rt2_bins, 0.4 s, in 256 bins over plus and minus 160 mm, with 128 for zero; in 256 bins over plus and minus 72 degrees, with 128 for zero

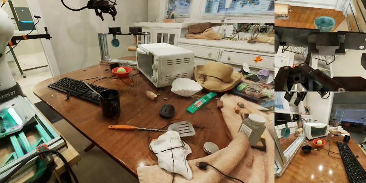R 718 272 361, 49 27 -83, -48 88 1, 84. Camera 15 -639 366, 65 59 -47, 67 -75 -2

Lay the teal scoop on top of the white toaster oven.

0 128 128 127 128 128 128 0
